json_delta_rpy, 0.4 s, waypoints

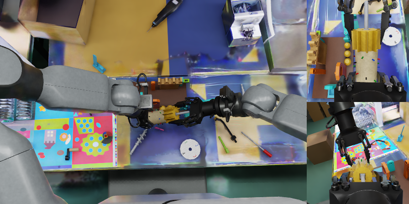R 342 -50 198, 0 82 -57, 96 -16 -24, 62. L 341 21 150, 0 -32 -95, -100 0 0, 50. Camera 136 23 1135, 26 -1 -96, -3 -100 0

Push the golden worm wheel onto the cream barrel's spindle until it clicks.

{"right": {"position": {"x": -0.2, "y": 0.0, "z": 0.1}, "rotation": {"roll": 0.1, "pitch": 0.0, "yaw": 0.0}, "grip": 0.87}, "left": {"position": {"x": -0.2, "y": -3.1, "z": 1.9}, "rotation": {"roll": -0.7, "pitch": 0.0, "yaw": -0.3}, "grip": 0.10}}
